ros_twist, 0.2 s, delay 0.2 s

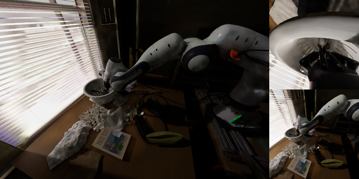R 870 -7 78, 43 -1 -90, -45 86 -22, 9. Camera 476 481 596, 20 -74 -64, -97 -26 1

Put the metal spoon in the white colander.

twist: {linear: {x: -0.001, y: -0.002, z: 0.001}, angular: {x: 0.00, y: 0.00, z: 0.00}}
gripper: {position: 0.000}
